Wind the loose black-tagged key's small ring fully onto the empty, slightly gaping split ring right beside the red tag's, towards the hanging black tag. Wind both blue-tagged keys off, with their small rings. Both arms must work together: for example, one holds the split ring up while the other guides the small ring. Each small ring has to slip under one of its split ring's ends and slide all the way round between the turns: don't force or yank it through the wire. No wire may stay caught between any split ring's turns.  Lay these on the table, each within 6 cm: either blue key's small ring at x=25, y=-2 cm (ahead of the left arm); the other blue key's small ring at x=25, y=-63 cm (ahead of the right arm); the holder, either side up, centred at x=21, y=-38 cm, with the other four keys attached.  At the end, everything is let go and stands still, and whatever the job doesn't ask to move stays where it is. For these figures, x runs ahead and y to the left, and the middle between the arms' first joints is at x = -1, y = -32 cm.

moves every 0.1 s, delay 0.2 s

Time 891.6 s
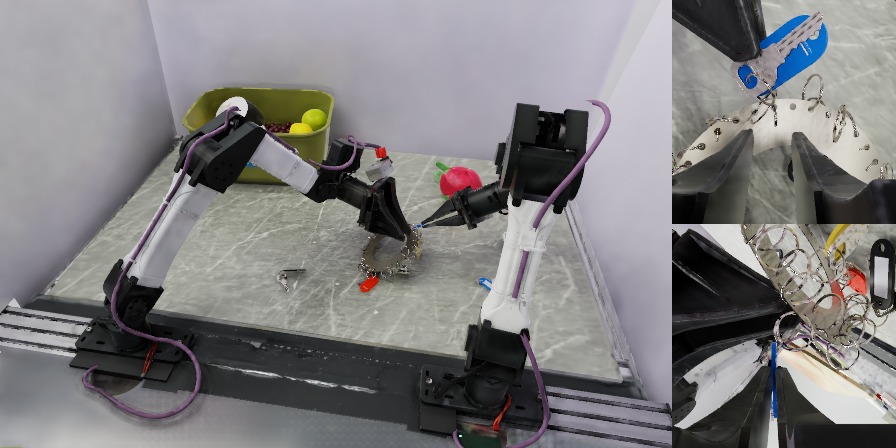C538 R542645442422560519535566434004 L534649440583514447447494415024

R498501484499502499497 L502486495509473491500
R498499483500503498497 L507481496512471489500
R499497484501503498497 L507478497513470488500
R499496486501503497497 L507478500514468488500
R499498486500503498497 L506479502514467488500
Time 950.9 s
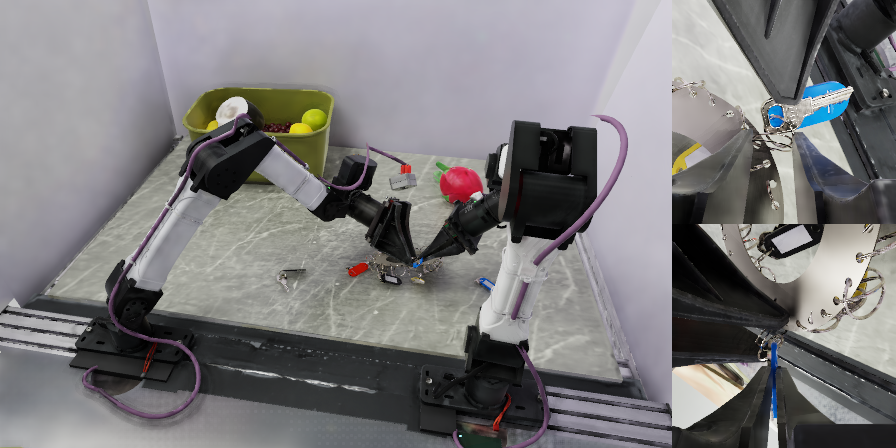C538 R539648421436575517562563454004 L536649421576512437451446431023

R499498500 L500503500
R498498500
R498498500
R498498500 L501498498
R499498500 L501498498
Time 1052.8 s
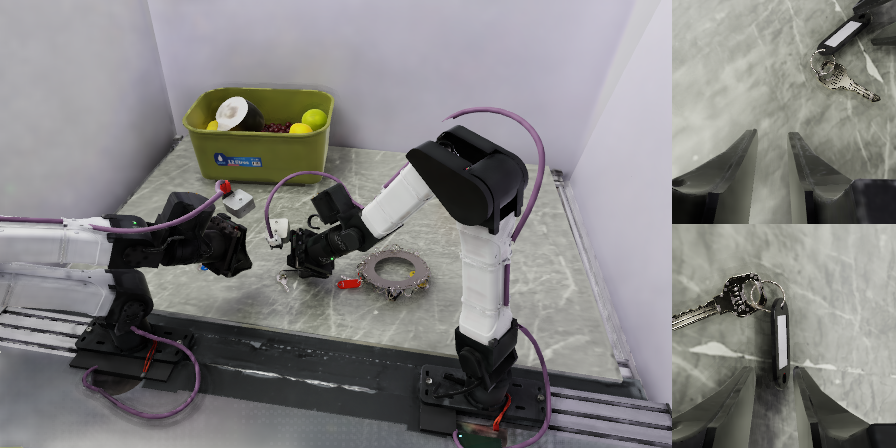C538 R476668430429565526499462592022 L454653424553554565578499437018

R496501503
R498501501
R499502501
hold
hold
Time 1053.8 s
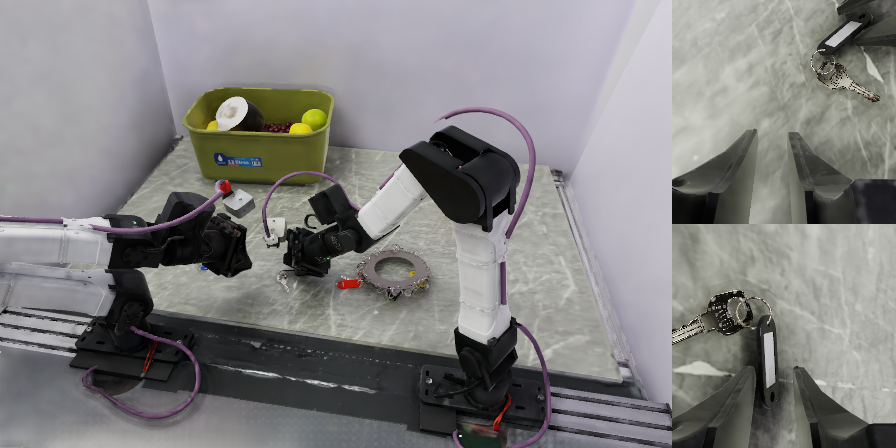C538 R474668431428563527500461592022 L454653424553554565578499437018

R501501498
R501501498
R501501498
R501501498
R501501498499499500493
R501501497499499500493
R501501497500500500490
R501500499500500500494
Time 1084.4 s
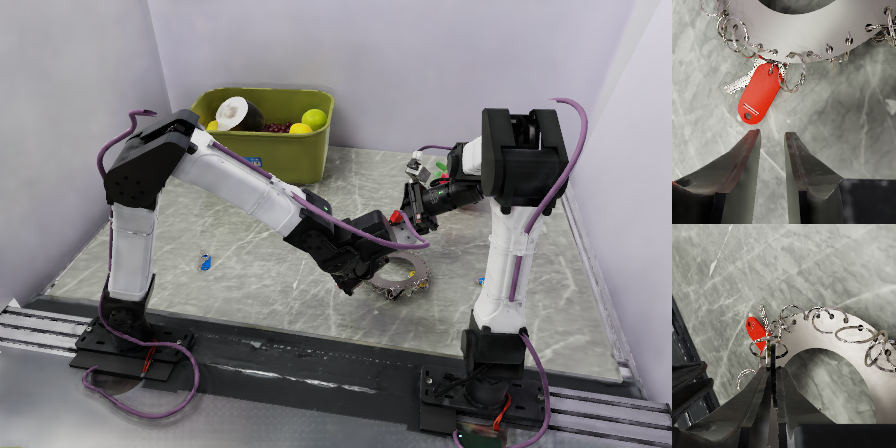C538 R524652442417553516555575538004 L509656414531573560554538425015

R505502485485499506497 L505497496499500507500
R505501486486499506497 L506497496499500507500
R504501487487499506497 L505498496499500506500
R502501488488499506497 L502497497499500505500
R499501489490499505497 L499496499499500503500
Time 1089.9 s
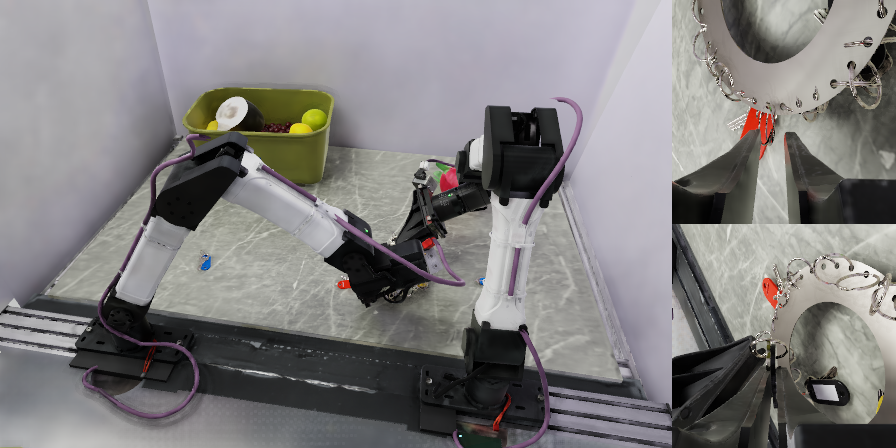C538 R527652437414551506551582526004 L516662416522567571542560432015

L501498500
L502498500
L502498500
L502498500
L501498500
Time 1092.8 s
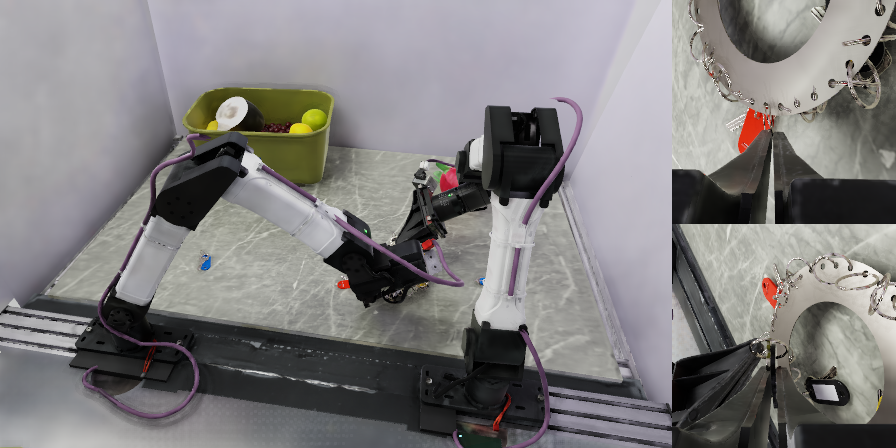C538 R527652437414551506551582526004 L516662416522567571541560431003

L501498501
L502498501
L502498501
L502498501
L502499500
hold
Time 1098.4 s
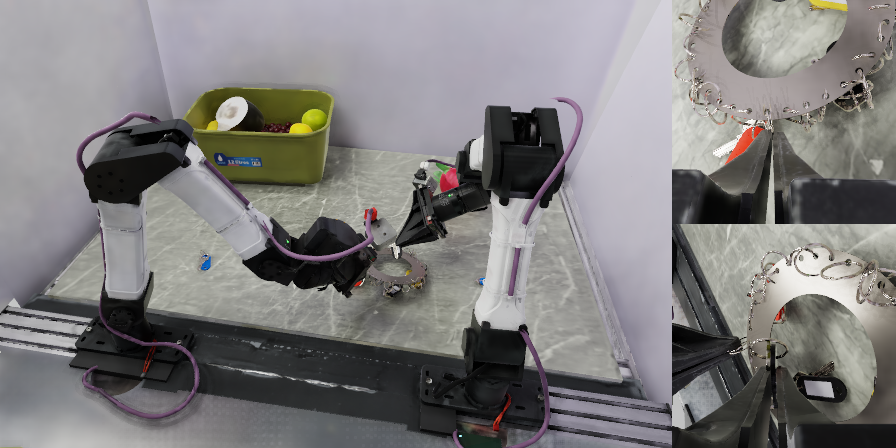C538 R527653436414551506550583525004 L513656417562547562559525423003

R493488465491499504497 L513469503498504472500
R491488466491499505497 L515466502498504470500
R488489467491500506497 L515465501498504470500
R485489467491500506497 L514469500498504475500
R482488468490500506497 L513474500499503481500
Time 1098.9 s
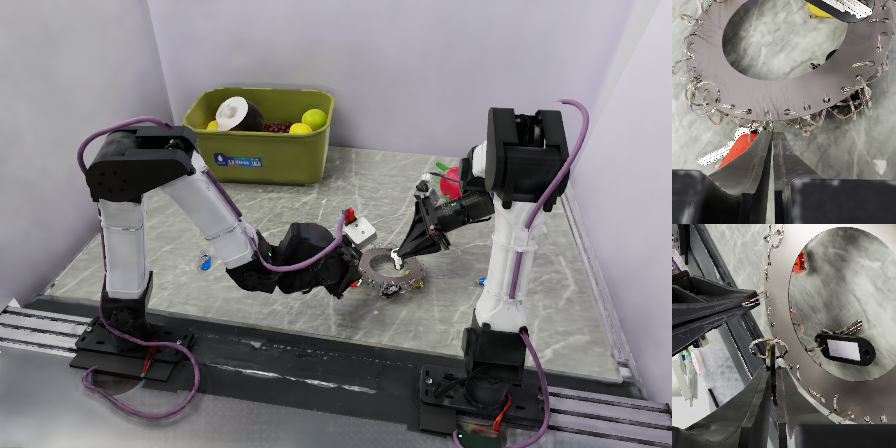C538 R527652427413550501549585516004 L511656418572536560560512421003

R484488478493500506497 L512480500499502487500
R482489481492500506497 L509485499499502490500
R482491483492501506497 L507490500499501493500
R482491483492501506497 L506492500499501494500
R485491487494501505497 L505494500499501495500
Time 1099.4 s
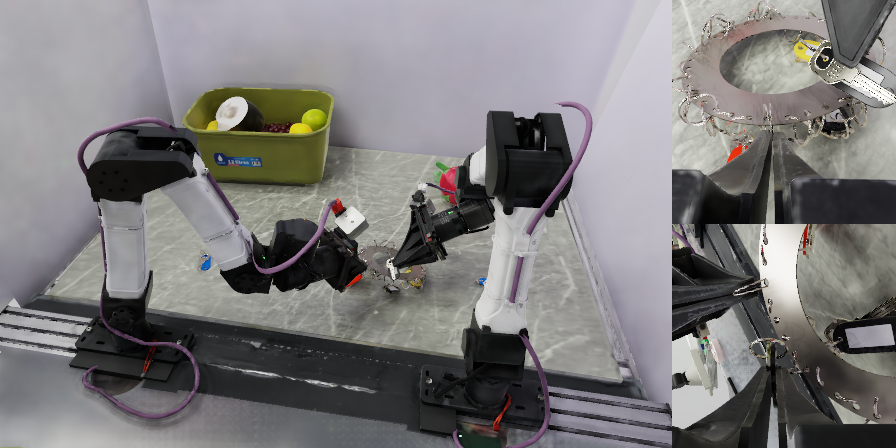C538 R524651419412548497547588510004 L513651418577526558560503420003

R486491491495501505497 L504497500499501497500
R486492492495501505497 L502499500
R485493491495501505497
R484493491495501505497
R484492491495501505497
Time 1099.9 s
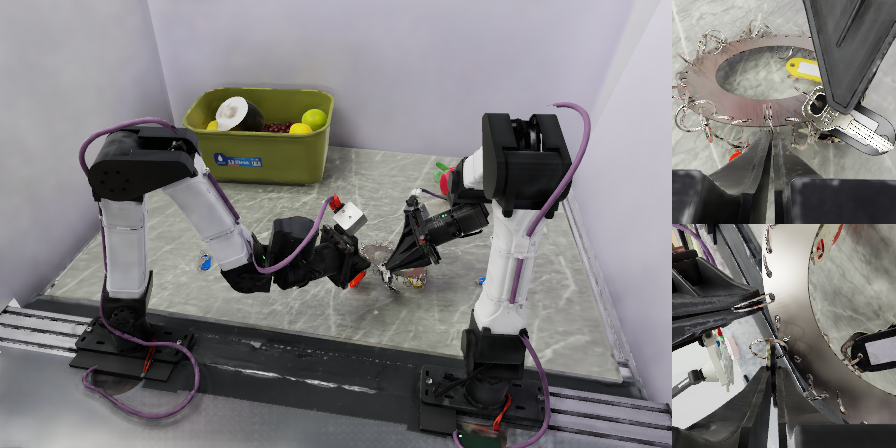C538 R520651416411546495546589506004 L514649418579522557559499419003

R486492493496501504497
R489492493496501504497
R493493494497501504497
R494493494497501504497
R495494494498500504497
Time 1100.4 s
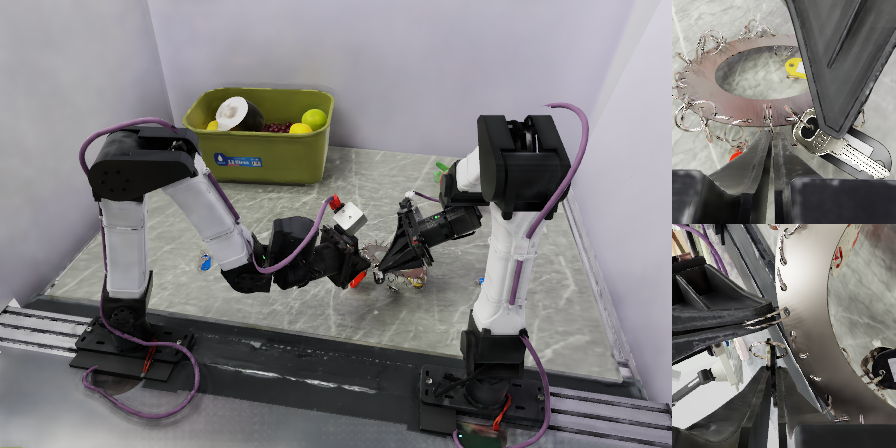C538 R517650415411545494545589503004 L514649418579522557559499419003

R495494493498500504497
R495494494498500503497
R496495496
R498497498
hold
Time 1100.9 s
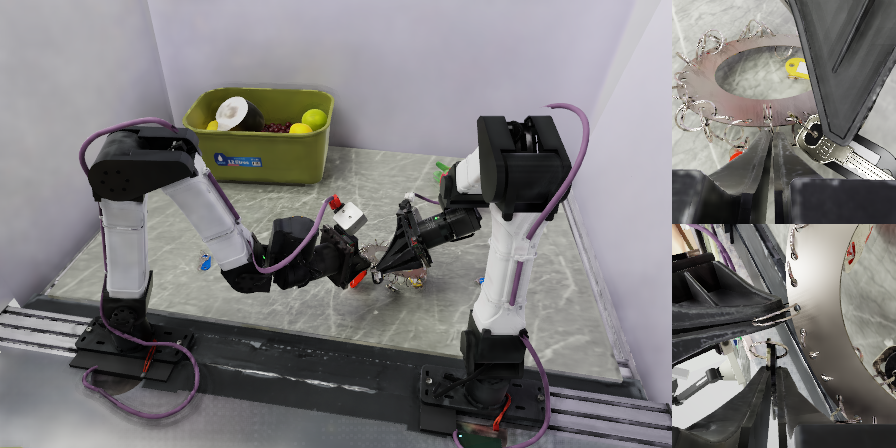C538 R516649414410543494543590501004 L514649418579522557559499419003

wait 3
R500501500499497499497 L500501500500502501500
R500501500498494499497 L500501500500505500500
R500501500498491499497 L500500500500508500500
R500502501498489498497 L500500499500510500500
R501503499498488498497 L499500497501511500500
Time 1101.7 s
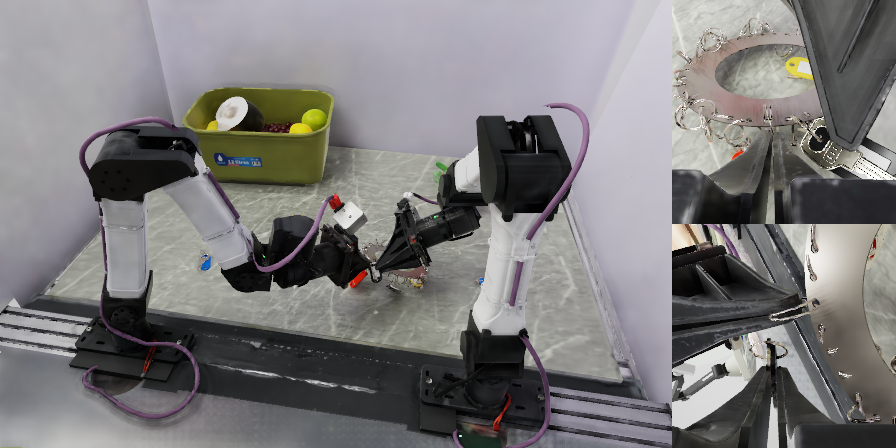C538 R515648414409541491541591501004 L514649419580523556558499418003

R502504497498488497497 L500498495502512500500
R503505496498487496497 L500495494502512499500
R504506495498487495497 L501492494502513498500
R504505495498489495497 L501491494502510497500
R505505494498492496497 L501489495503507497500
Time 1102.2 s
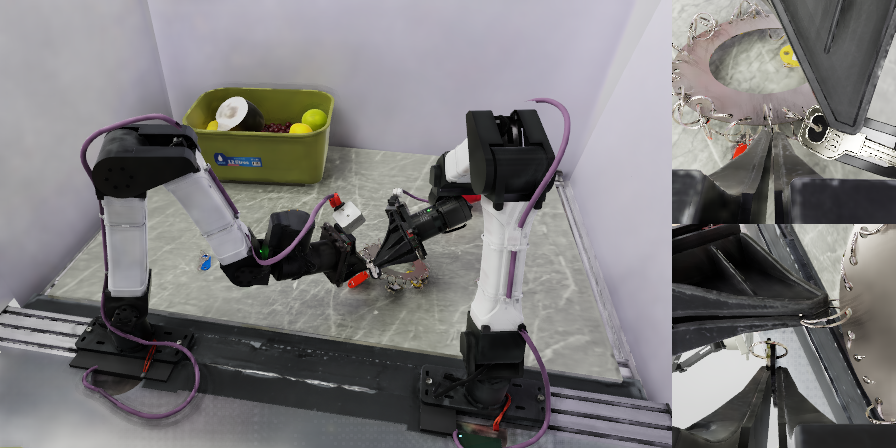C538 R514647415410540481540591504004 L514652420584526547549498413003

R505506494499495496497 L502487494503505496500
R505506496499496496497 L501487495503503496500
R505507497499496496497 L501487496503503496500
R505507497499496496497 L501487497503502496500
R504506498499497497497 L501487497503502496500
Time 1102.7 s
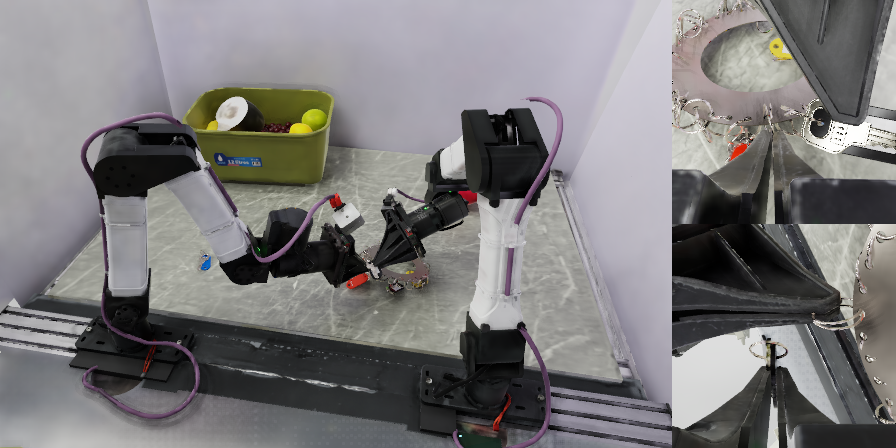C538 R514647414412541476541591505004 L514653419587527542544498410003

R503504499 L502487498502501496500
L502488499501501496500
L502493499
L501498499
L500502499
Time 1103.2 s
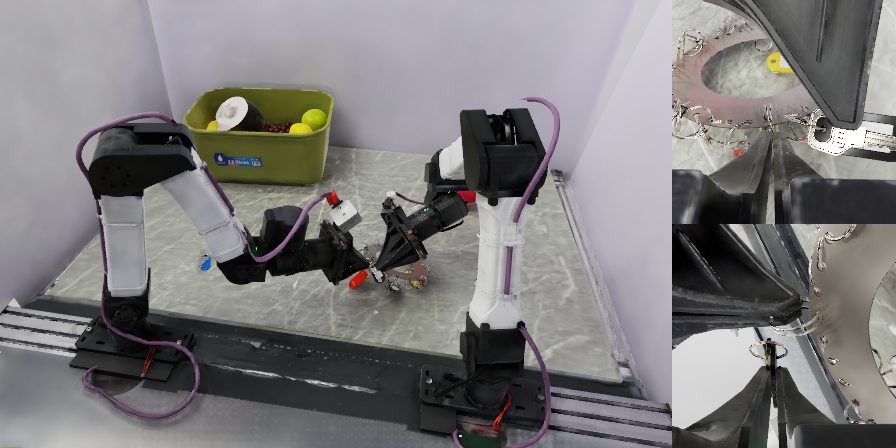C538 R515649413414543473544590506004 L514649419588522541543499410003

L499503499
L499503499
L499503500
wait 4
R498499502
R498499503
R497498504
R496498504
R496498502
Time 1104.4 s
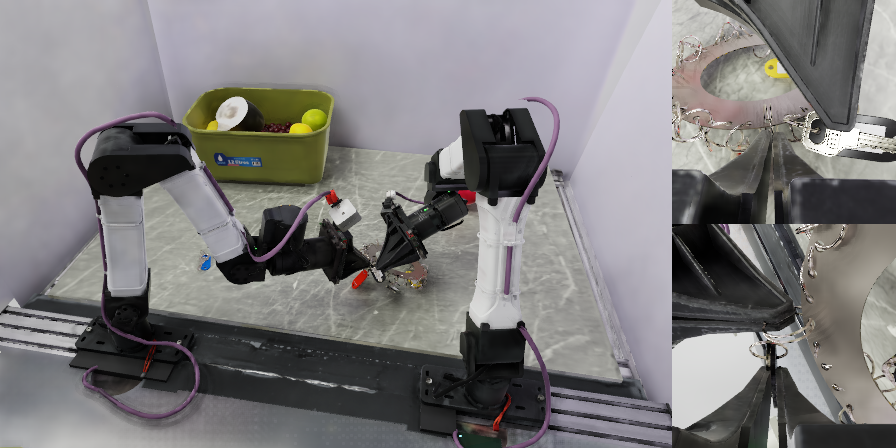C538 R515649414414543473544590506004 L514649419588522541542499409003

R496499501
R497499500
R497499501
R497499501
R497499501
R498499501
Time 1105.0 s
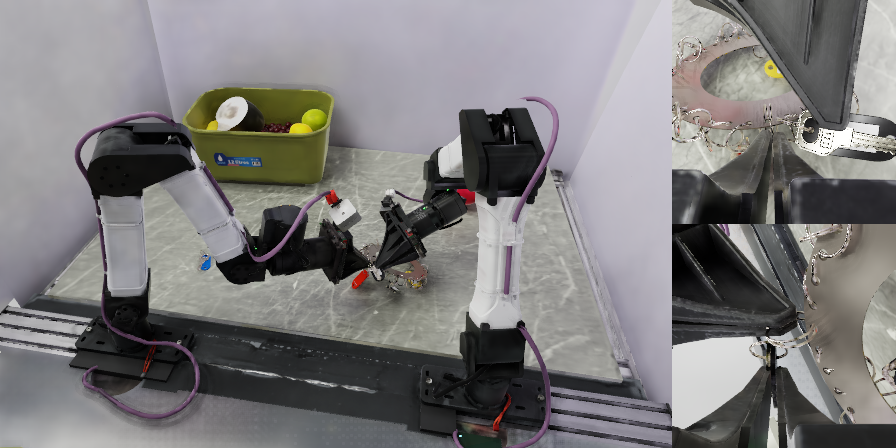C538 R515649414414544473544590506004 L514649419588522541542499409003

R498499501
hold
hold
R499500502
R499500502
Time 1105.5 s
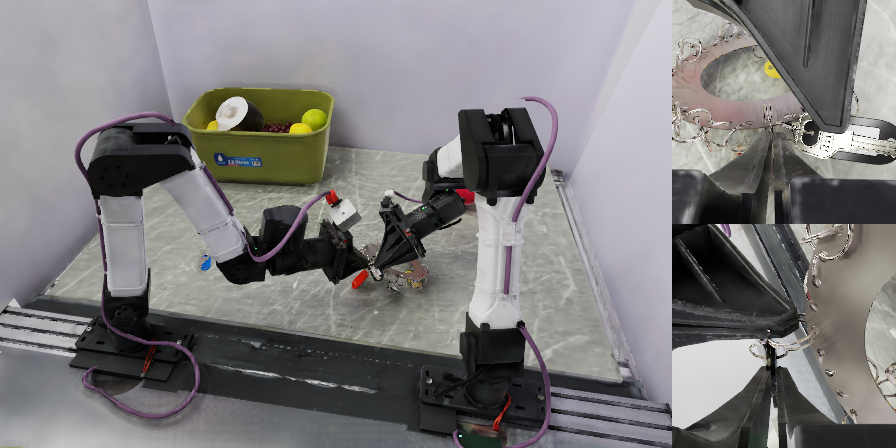C538 R514649414414544472544590505004 L514649419588522541542499409003

R499500503
R499500503
R499500502
hold
hold
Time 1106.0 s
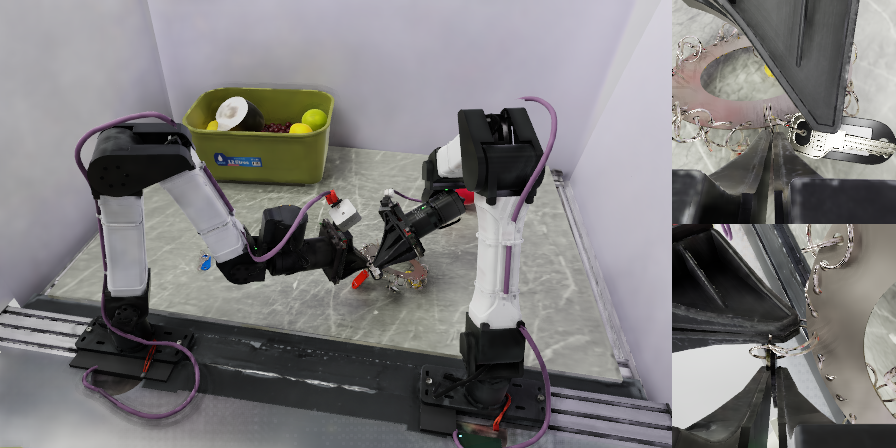C538 R514649415414543473543590506004 L514649419588522541542499409003

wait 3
R501500501
R501500502
R502500503
R502499503
R502499502
R502499502
R502499502
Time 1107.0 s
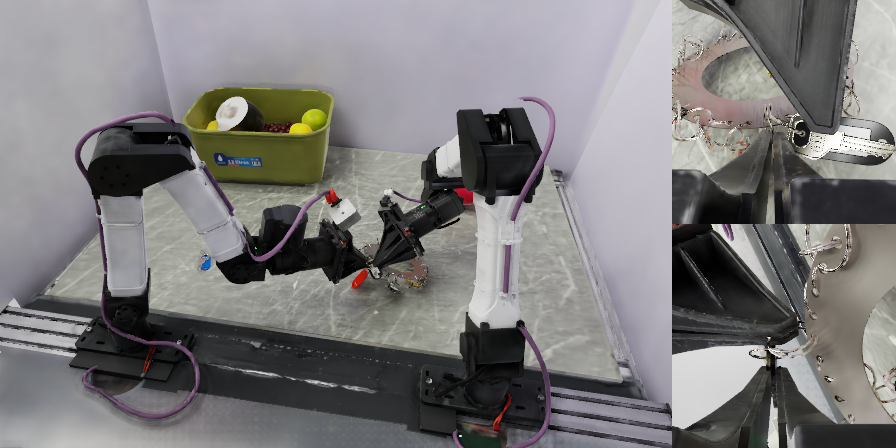C538 R514649416414543472543590505004 L514649419588522541543499410003

R502499501
R502499501
R502499501
hold
R501500501501497499497
R501500501500495498497
R502501501499494498497
R503502500499493497497 L501501498
R503503497499494497497 L501500497
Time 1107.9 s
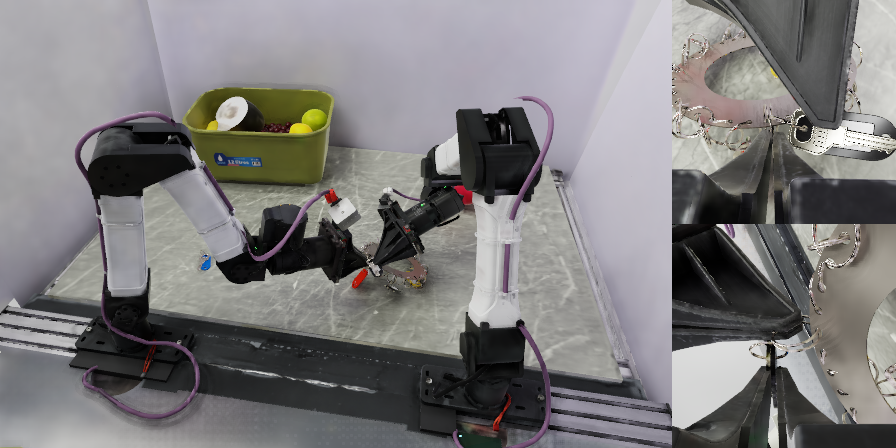C538 R514648416415543471543590505004 L513649420588522543544499410003

R502503497500495497497 L501500497
R502504496500497498497 L502499497
R502505496500497498497 L501499497
R502505496500498498497 L501498497
R502505496500498498497 L501498498
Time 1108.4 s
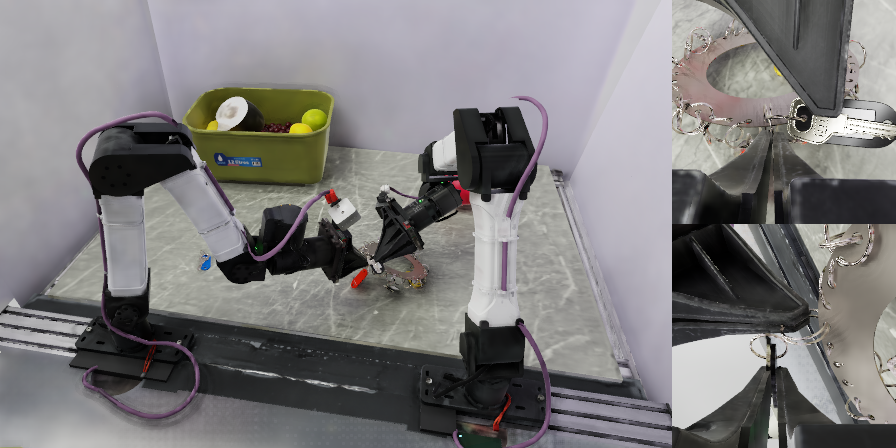C538 R514647417416543467544590506004 L513649420588523543544499410003

R502505496500498498497 L501498498
R502505497 L501497499
R502505497 L501497499
R501504498 L501497500
R501503498 L501496500
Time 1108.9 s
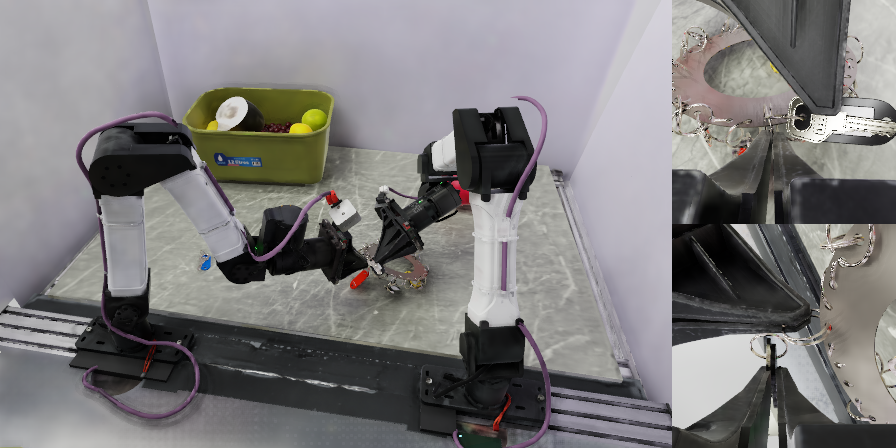C538 R514648417417544466544589507004 L513650420588524542543499410003

R500502499 L501496500
L501496501
L501496501
L501496501
L501497501
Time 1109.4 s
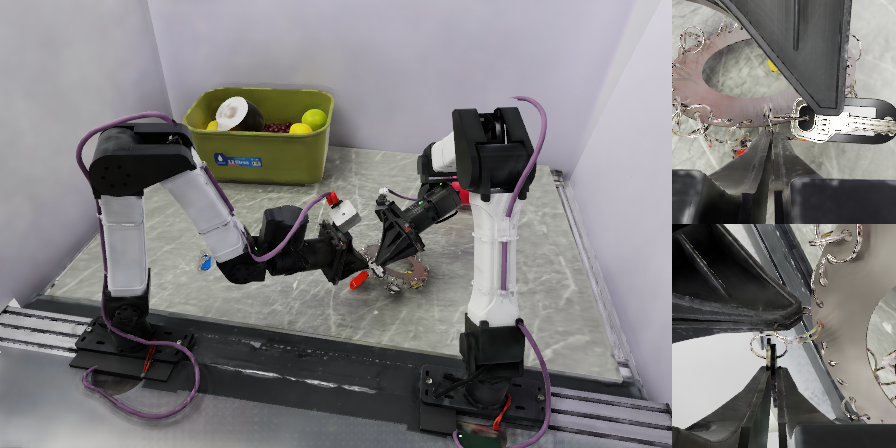C538 R515648416418545465546589507004 L513650419588524541543499410003

L501496501
L501497501
L501497501
L501497501
R498500501 L501497501
R497500502 L501497501
R497500502 L500497501
R497500502 L500498501
R498499502
R499498502
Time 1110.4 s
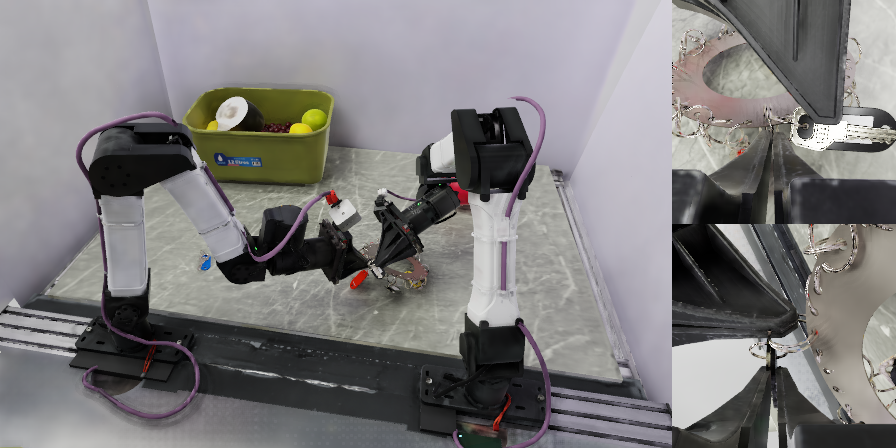C538 R514649416418545465545589508004 L514649419588523542543499410003

R499498501
R499497501
R499497501
R499498501
R499498501
R499498501
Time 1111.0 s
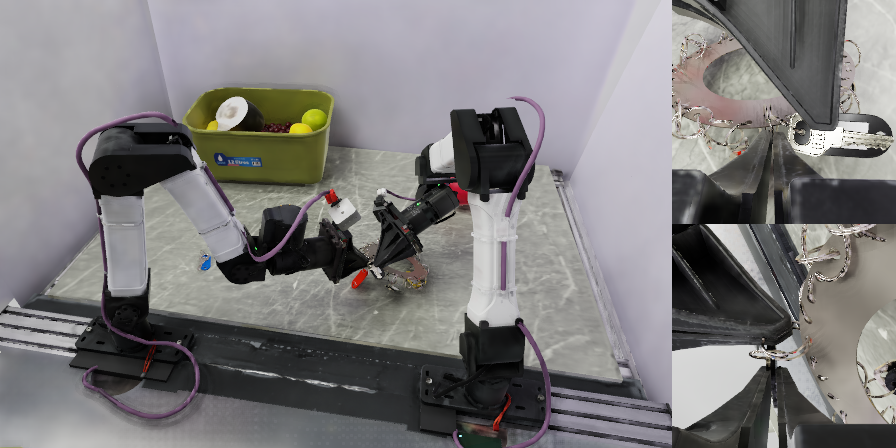C538 R514649416418545465545589508004 L514649419588522542543498410003

R499498501
R499498501
R499498501
R499498501
hold
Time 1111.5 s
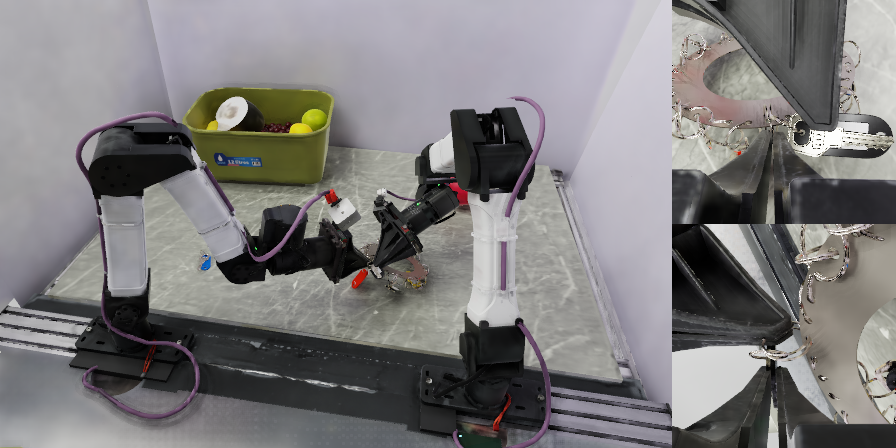C538 R514649416418545465546589507004 L514649419588522542543498410003

L500502500
L500503500
L500503500
L499503500
R500499500 L500502500
R501498501 L500502500
R501498501 L500502500
R501498501 L500502500
R501498501 L500502500
R501498501
R501498501
R500498501
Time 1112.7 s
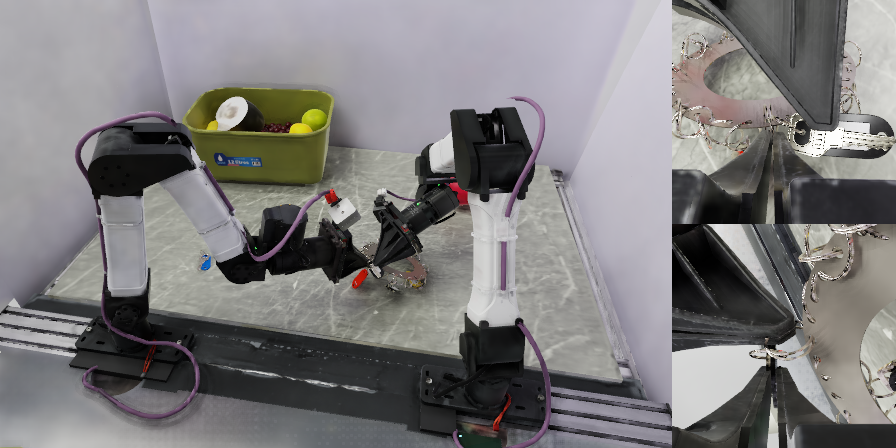C538 R514649416417545465545589507004 L514649420588522542543499410003

R500498501
L501497500
R502501499 L502495501
R502503498 L502494502
R502503497 L501494502
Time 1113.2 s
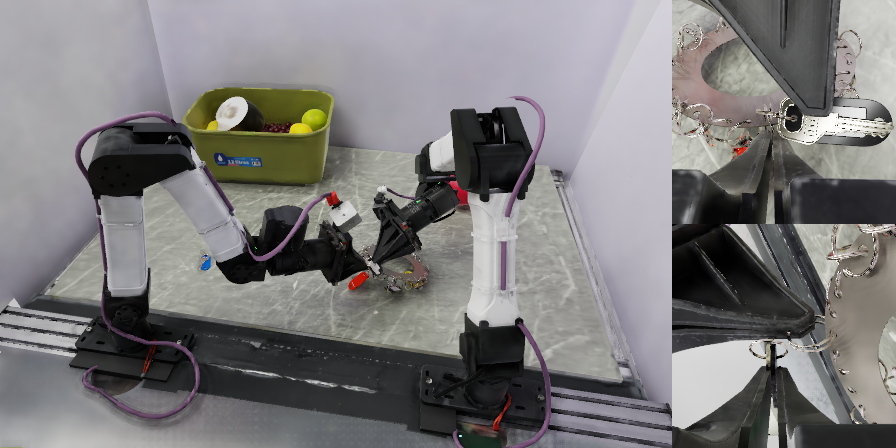C538 R513648417417544466544590507004 L513651419588525541542499409003

R502503497 L501495502
R502503497 L501495502
R502503497 L501495502
R502503497 L501495502
R502502497 L501495502
R502502497 L501495501
R503502496 L501495501
R503502494 L501495501
R504501492 L501496501
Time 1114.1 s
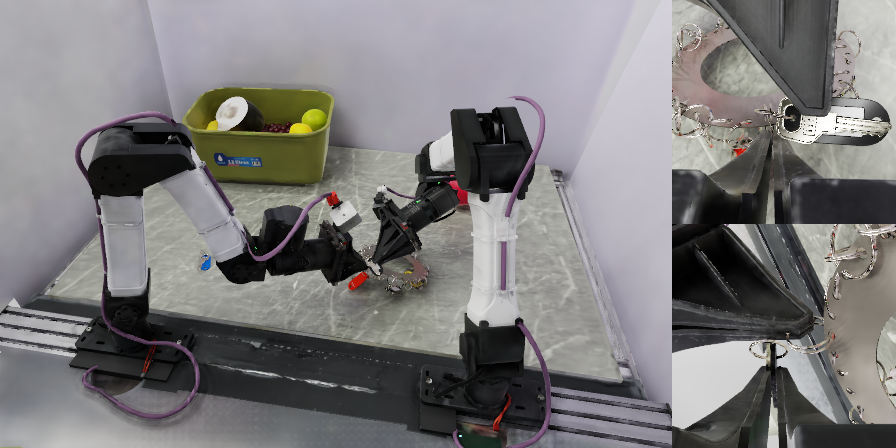C538 R514648417417544466544589508004 L513651419588525541542499409003

R503500492 L501496501
R503498494 L499502500
R503497495 L498508500500499504500
R502496497 L497509500499499504500
R502495499 L497509500499499504500
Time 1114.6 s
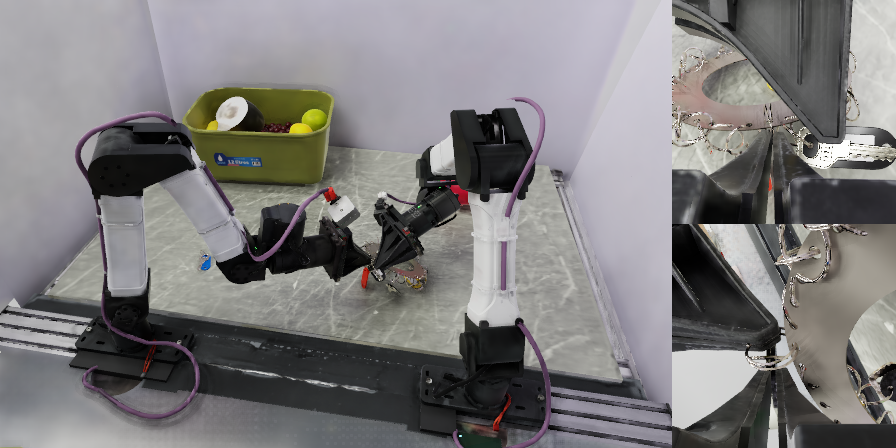C538 R515650414418544464545589506004 L514647419589519541542498409003

R501494501503501500497 L497509500499500504500
R501494501503501500497 L498509500499500504500
R501494502503501500497 L498508500499500504500
R501494502503501500497 L498506500
R501494502 L499503500
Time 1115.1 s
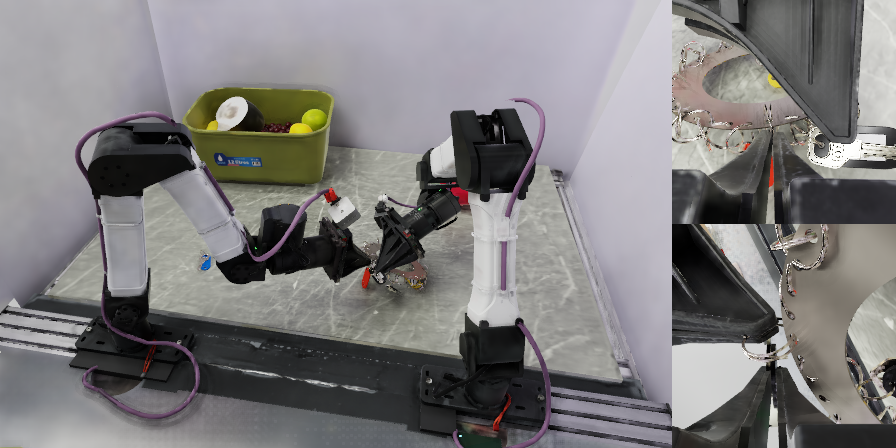C538 R515650413418544463545589505004 L514648419589521541543498410003

R500496501
L501498500
L501497500
L501496500
L501496500
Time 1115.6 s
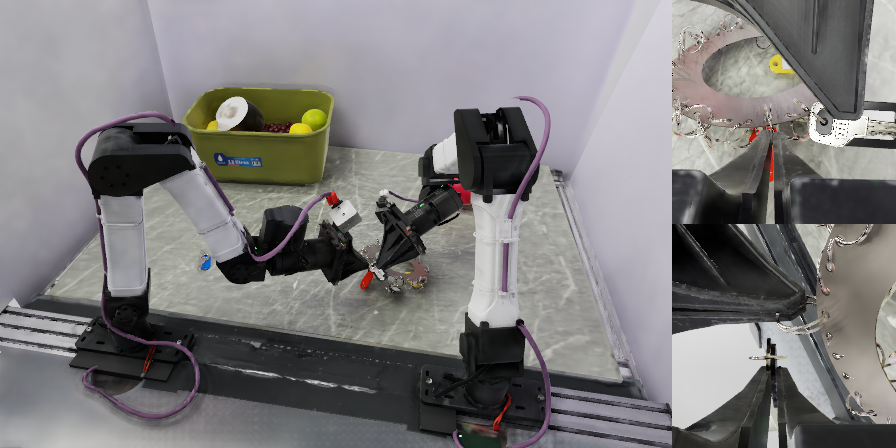C538 R515648414418545465545589508004 L513650419588524541543499410003

L501496500
L501497500
L501497500
L501497500
L501497500
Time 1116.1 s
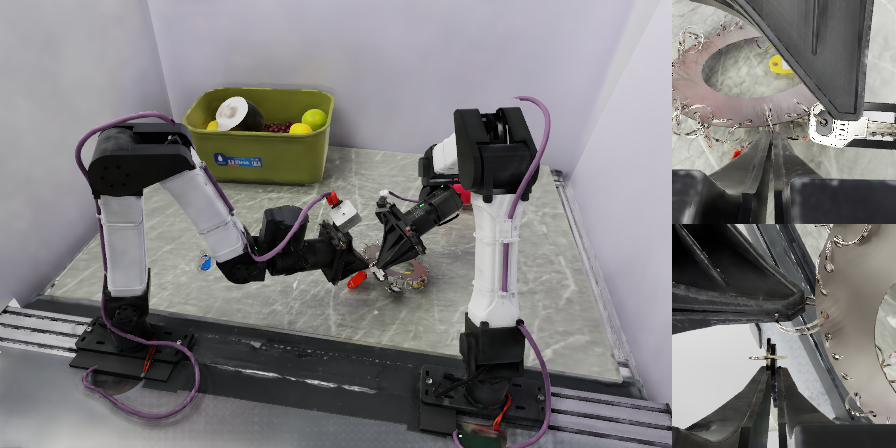C538 R515648414418545465545589508004 L513650419588524541543499410003

L501497501501504499500
R498501500 L501497501501508499500
R497500500 L500498500501512499500
R497500500 L500498500501515499500
R498500500 L500497500501512499500
L500497497501509499500
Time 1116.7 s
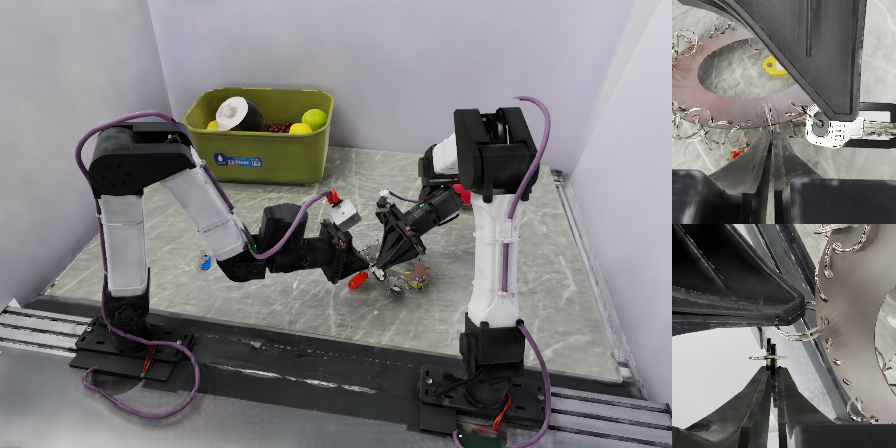C538 R515648414418545466546589507004 L514650419590524537539498408003

L501497495501507499500
L500497496502505499500
L500497498502504499500
L499497499502503499500
L499498500
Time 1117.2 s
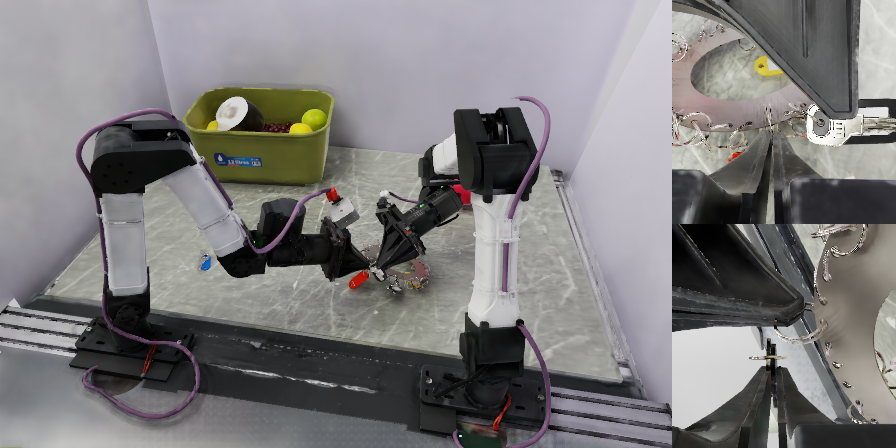C538 R515649414418545466546589507004 L514650419592524531532497405003

L499498500
hold
hold
L498502500
L498502500
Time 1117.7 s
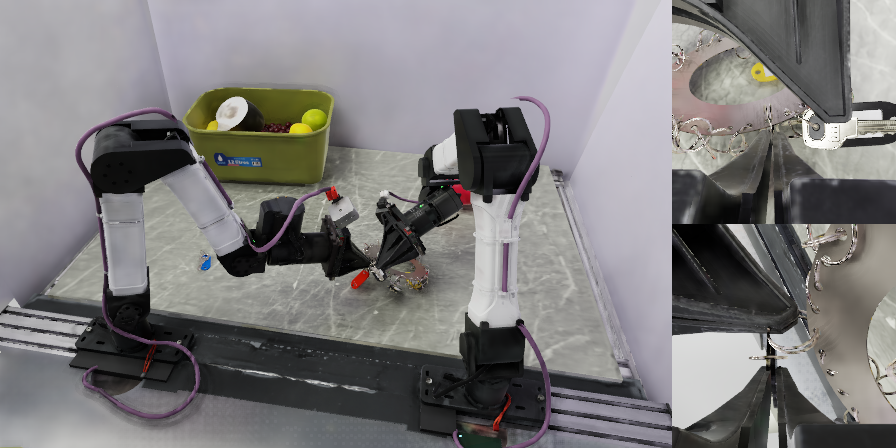C538 R515649414418545466546589507004 L514649419593523528530498404003

L497503500
L497504500
L498503500
L499502500
hold
